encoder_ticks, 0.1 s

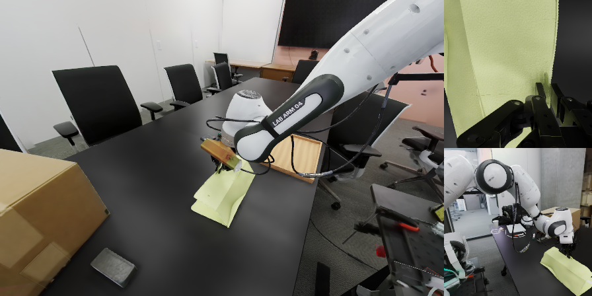R joints 1 52 0 -90 2 158 89, 758 14 112, 26 2 -97, 97 2 26, 8. Camera 492 440 574, 42 -70 -57, -85 -53 2
2063,2635,2044,1021,2072,3845,3060,8

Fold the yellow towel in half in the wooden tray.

2063,2736,2039,1152,2076,3826,3068,0
